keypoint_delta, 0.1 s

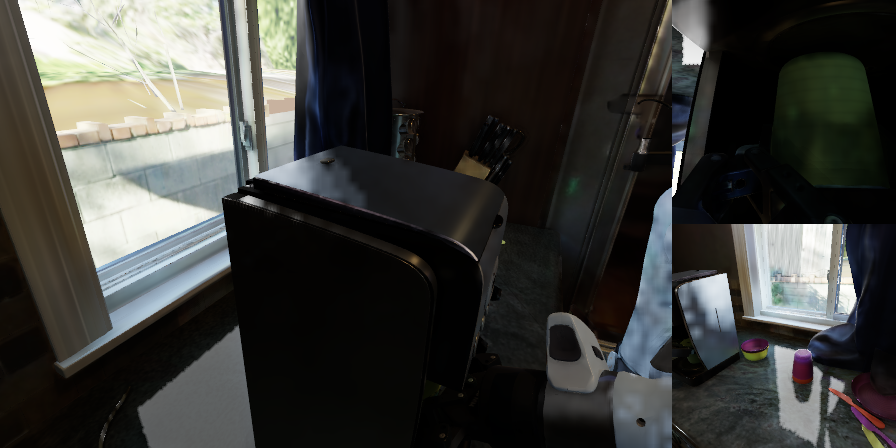R 77 348 316, -67 45 60, -66 2 -75, 72. Camera 446, 0 39 92, 100 0 0

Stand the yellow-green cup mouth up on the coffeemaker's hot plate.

R499504501476507468528504527
